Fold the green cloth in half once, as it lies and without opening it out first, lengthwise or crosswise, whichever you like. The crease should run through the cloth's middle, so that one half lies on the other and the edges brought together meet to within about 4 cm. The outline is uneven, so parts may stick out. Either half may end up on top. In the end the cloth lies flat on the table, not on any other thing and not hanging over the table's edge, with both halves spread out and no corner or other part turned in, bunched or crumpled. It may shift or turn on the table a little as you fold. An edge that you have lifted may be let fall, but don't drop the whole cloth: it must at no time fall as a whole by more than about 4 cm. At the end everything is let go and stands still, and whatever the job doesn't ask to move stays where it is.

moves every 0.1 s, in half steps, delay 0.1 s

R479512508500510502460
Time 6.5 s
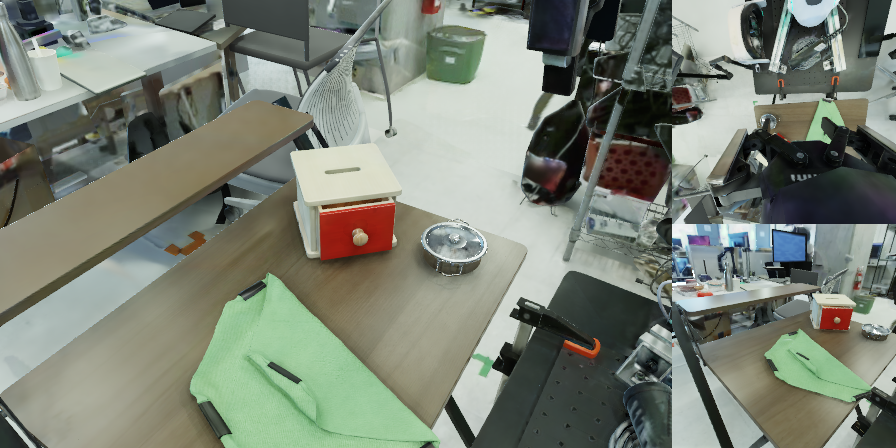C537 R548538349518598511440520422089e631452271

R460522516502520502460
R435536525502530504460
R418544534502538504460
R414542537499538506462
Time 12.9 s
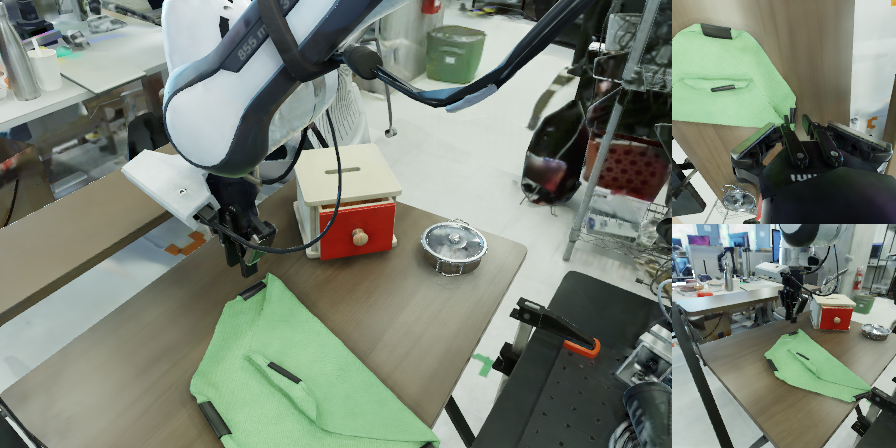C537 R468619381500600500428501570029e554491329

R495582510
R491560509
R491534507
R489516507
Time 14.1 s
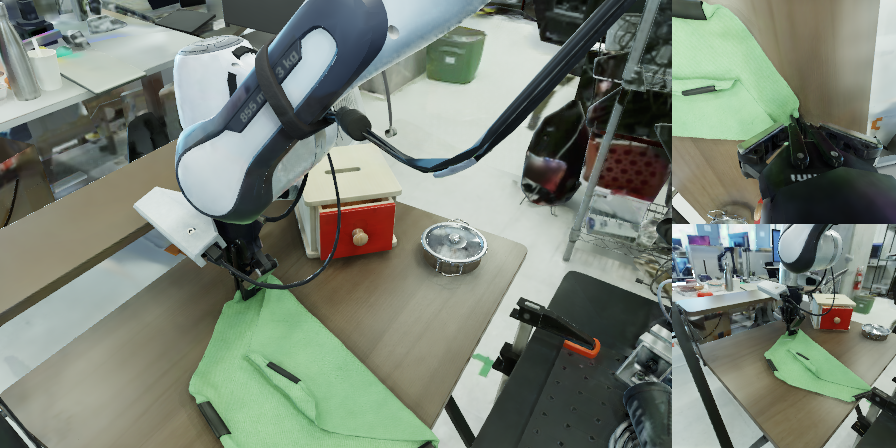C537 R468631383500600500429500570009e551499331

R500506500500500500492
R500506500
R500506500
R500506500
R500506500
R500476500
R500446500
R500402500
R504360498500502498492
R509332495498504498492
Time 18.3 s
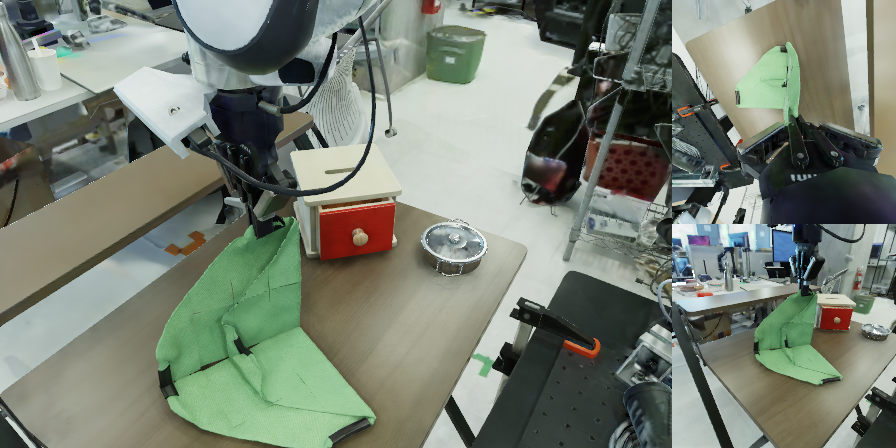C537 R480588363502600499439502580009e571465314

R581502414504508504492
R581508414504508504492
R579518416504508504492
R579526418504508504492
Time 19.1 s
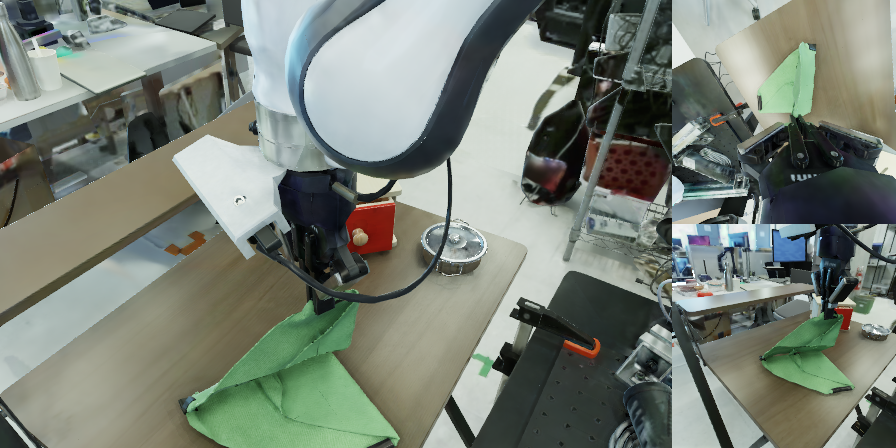C537 R497596342502600498447502585009e580458305

R554548441504504504492
R547538453
R543546456
R538556460504500502492
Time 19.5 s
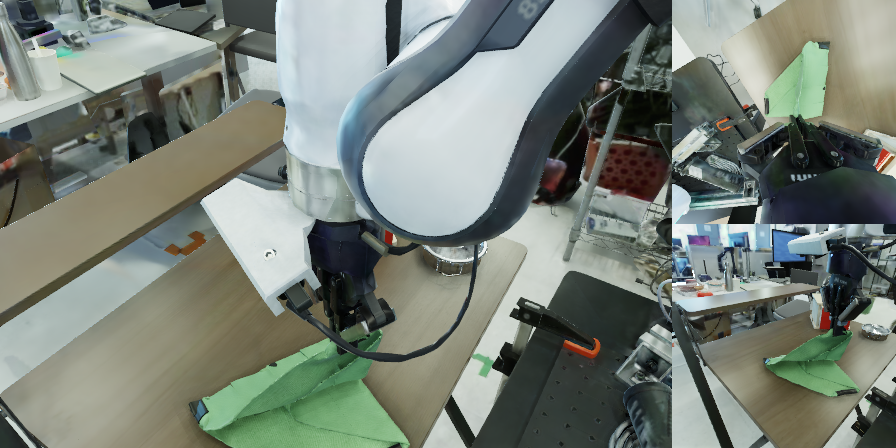C537 R502603335501600498450502586009e580457304

R536566460
R532562465504500502492
R525560470
R524562478
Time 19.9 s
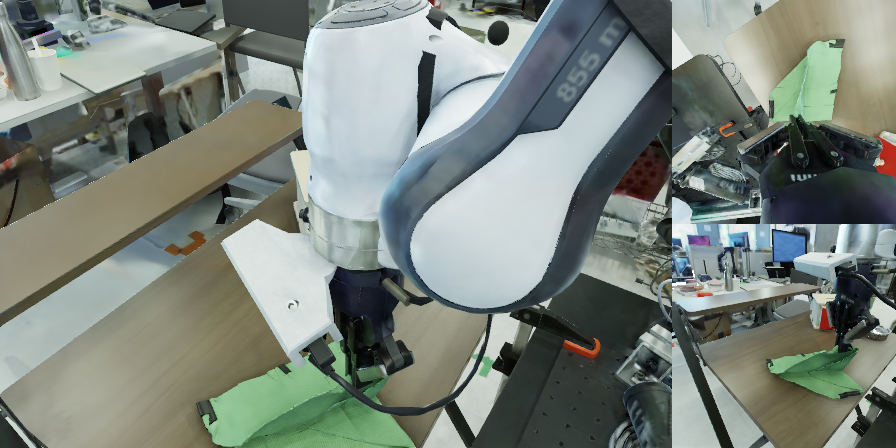C537 R506610330500600499451501587009e577459305

R524568484
R519560490
R513546491
R509534491
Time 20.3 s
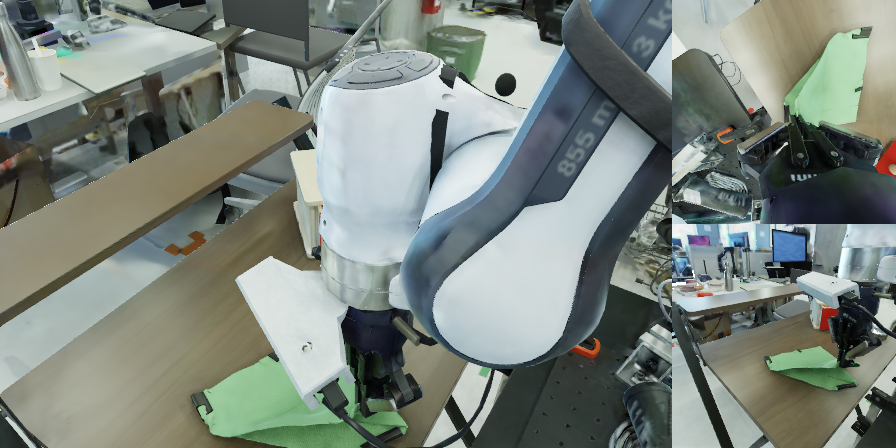C537 R508618328501600499452502588009e573461306

R507524491504498502492
R507520491
R507520491
R507520491
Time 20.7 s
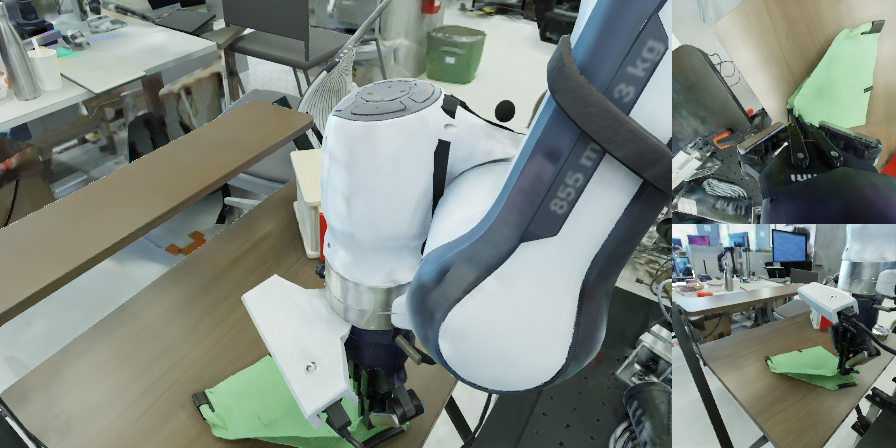C537 R509622327501600499452501588009e570463307

R507516493
R507512493
R505506494
R503504494
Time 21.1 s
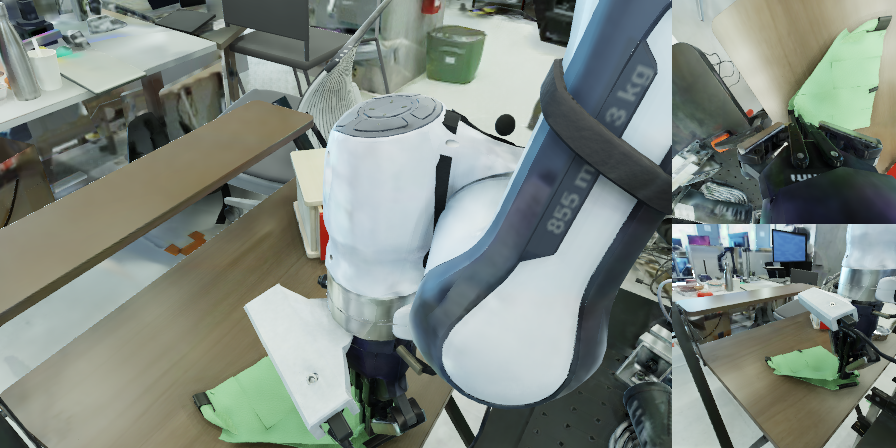C537 R509624327501600499453501588009e568465307

R503502494
R503502494
R505502494
R507500495
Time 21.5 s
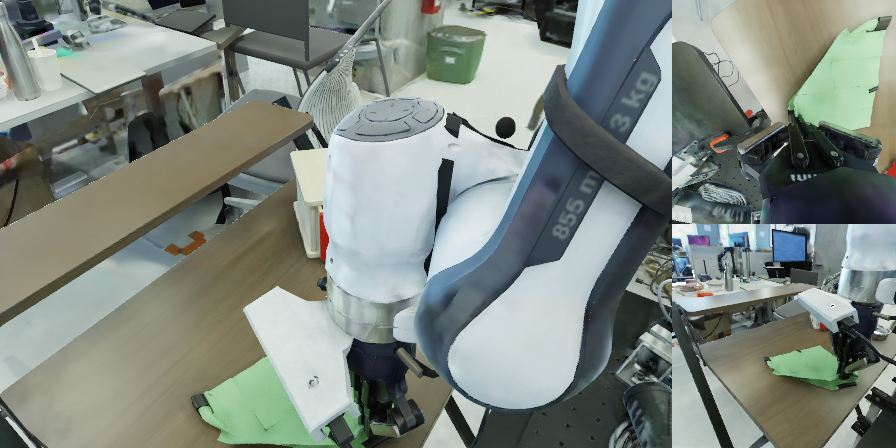C537 R509625327500600500452500587009e568465307

R506500497
R504498498
hold
hold
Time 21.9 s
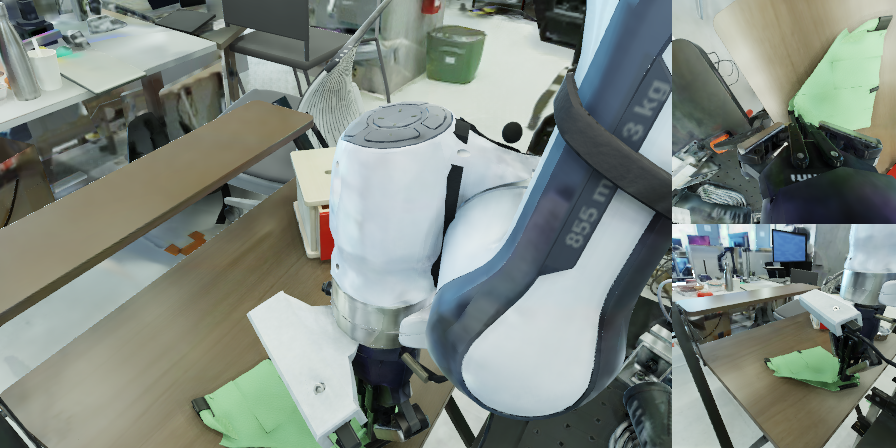C537 R510625326500600500451500587009e568465307

hold
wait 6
R500496500500500500518
R500496500500500500518
R502498500500500500518
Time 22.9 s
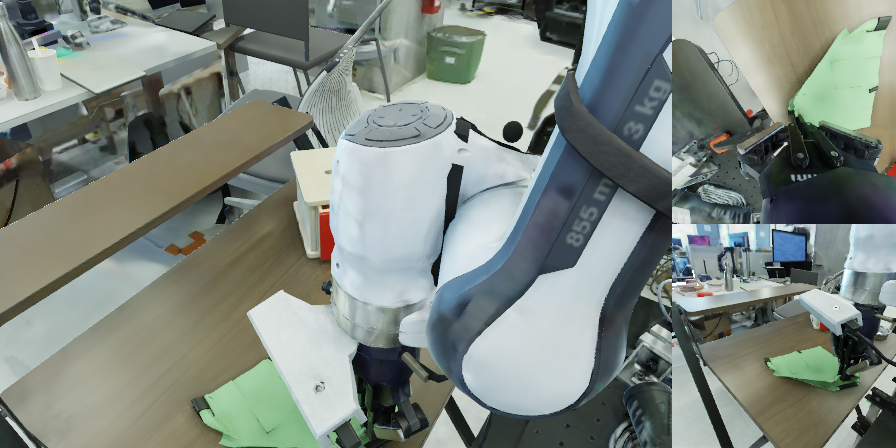C537 R510625326500600500451500587014e568465307

R502498498498500500509
hold
hold
hold
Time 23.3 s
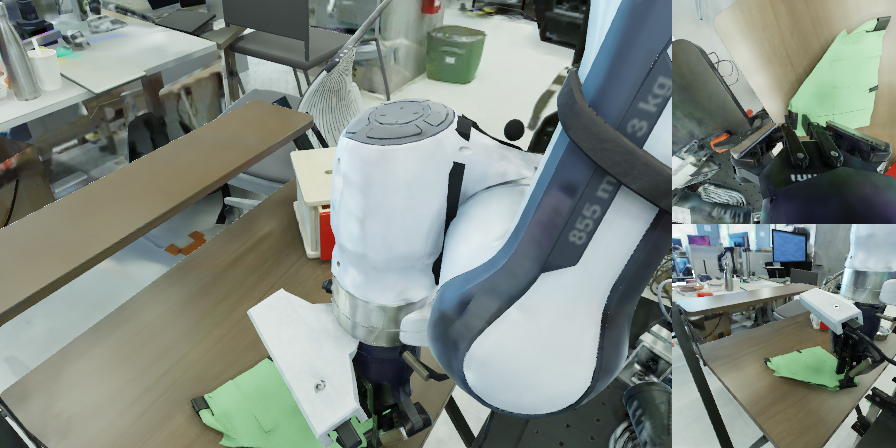C537 R510624326500600500451500587027e568464307

hold
hold
hold
hold
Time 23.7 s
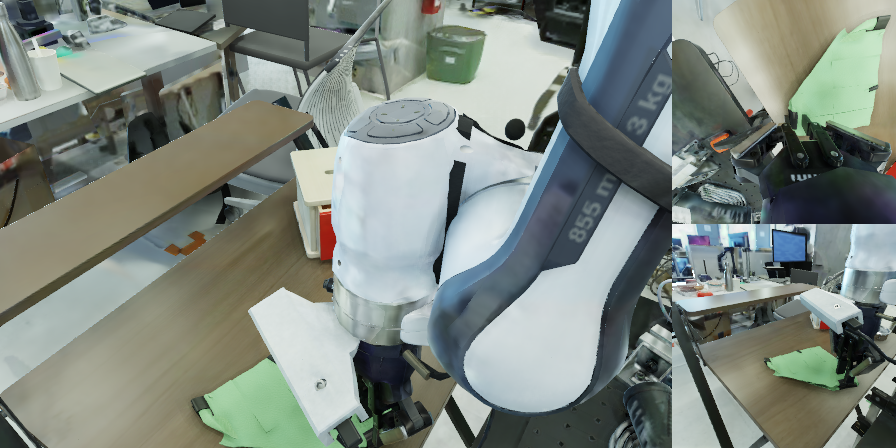C537 R510624326500600500451500587027e569464307

R500478498
R500456500
R502414500500500498540
R504380500500500498540
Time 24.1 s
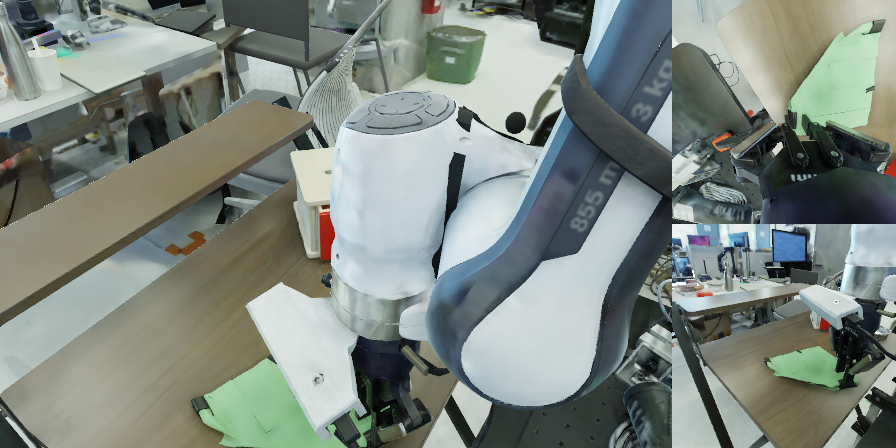C537 R509622326499600500451500587029e571463306

R506354499500498498540
R508342497500498500540
R513384495500498500540
R515432495500498500533
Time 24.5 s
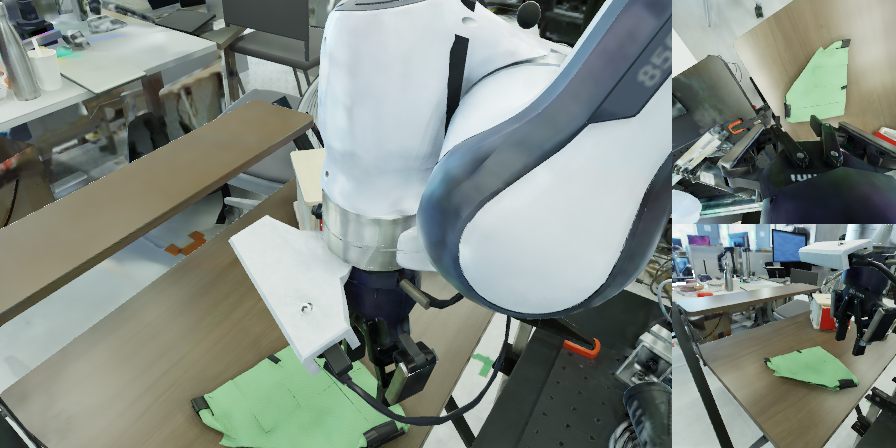C537 R508603327500600500451500587061e584455301

R515476495500500498525
R511500495498500498516
R504508496498500498507
R500506498
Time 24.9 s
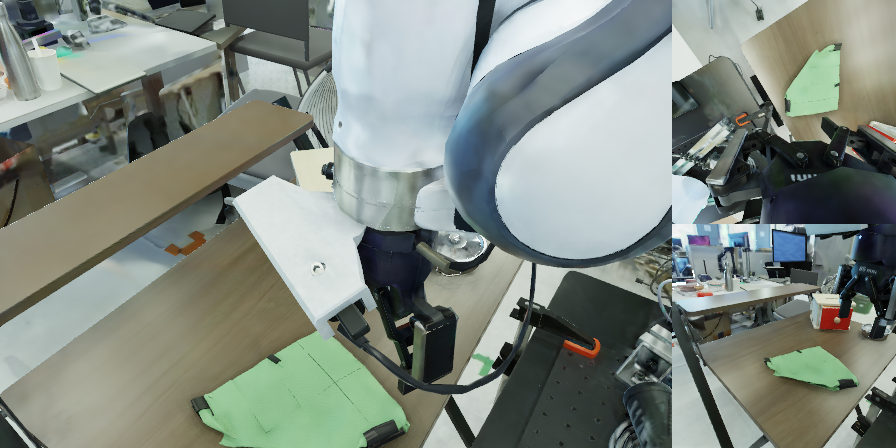C537 R510596326499600501451499587089e592452298

R498504500
R498504502
R496504502
R496504502
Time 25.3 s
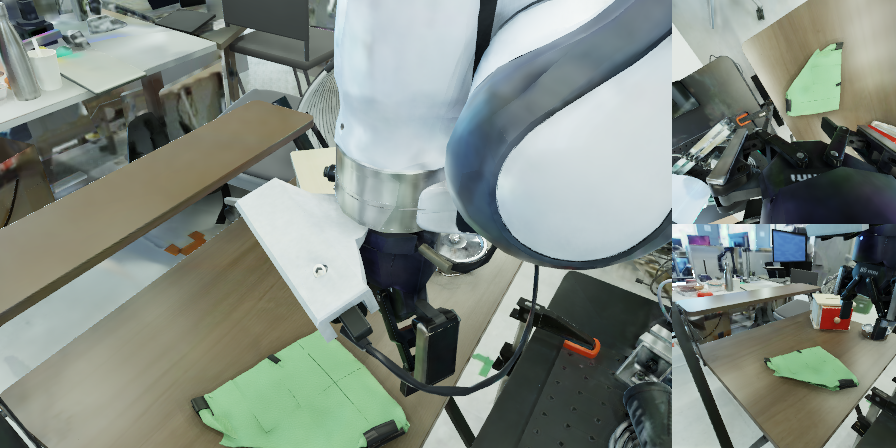C537 R510597326499600500451500587089e592452298

R496504502
R496502502
R496500502
R494500501
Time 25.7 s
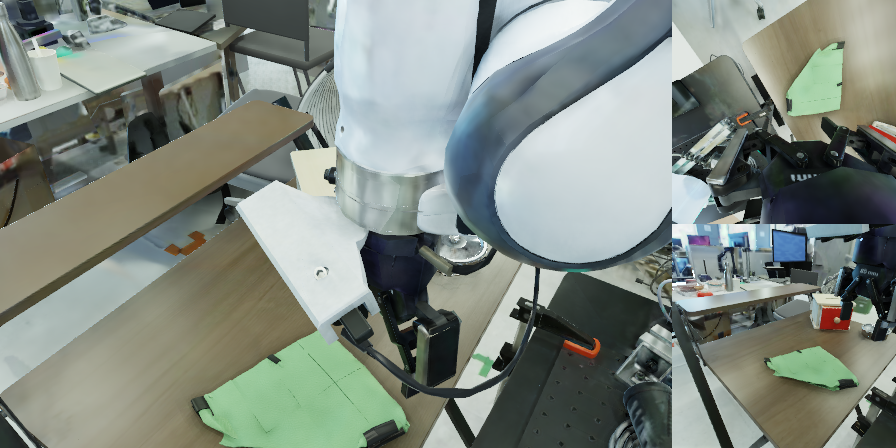C537 R510597326500600500451500587089e591452298

R494500501
R496500502
hold
hold
hold
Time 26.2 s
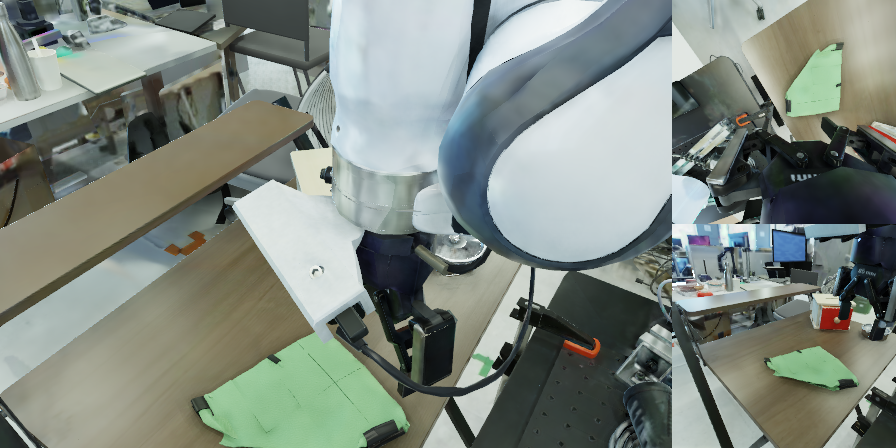C537 R510597326500600500451500587089e591452298

hold
hold
hold
hold
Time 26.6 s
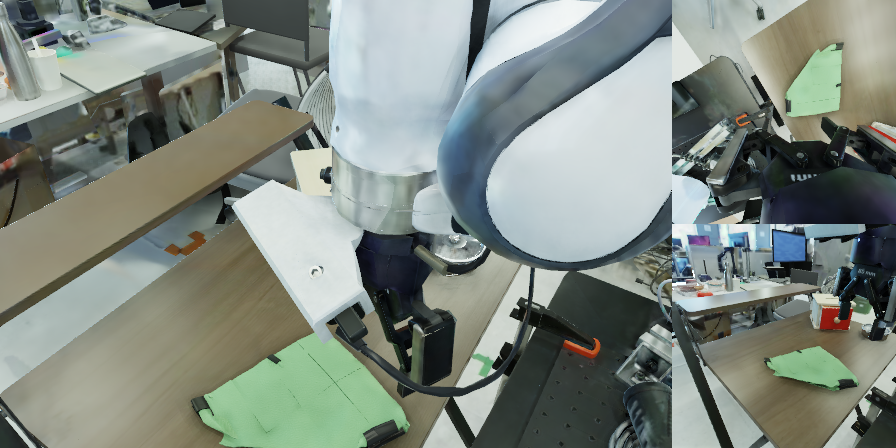C537 R510597326500600500451500587089e591452298

hold
hold
hold
hold
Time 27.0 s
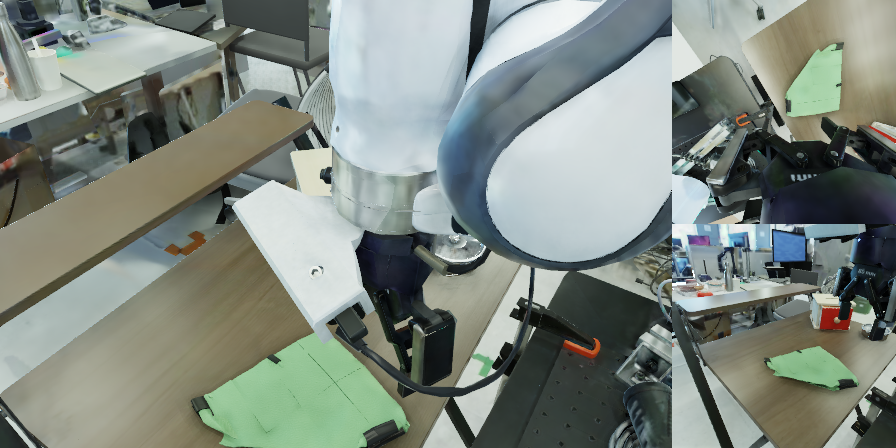C537 R510597326500600500451500587089e591452298

hold
hold
hold
hold
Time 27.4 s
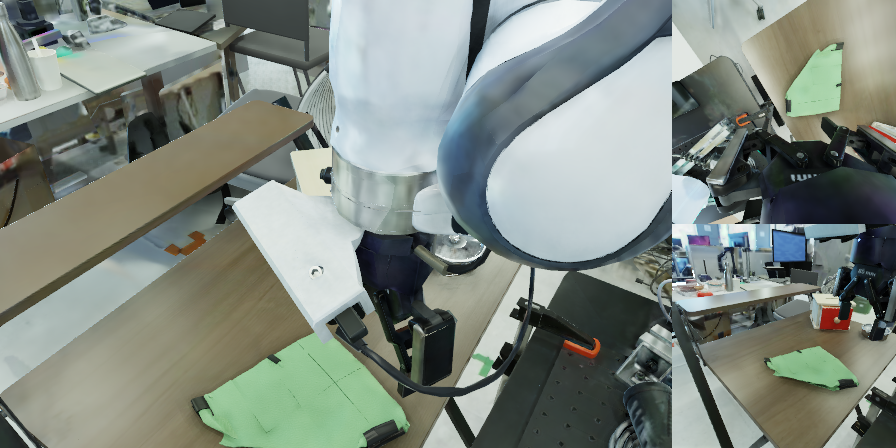C537 R510597326500600500451500587089e591452298

done
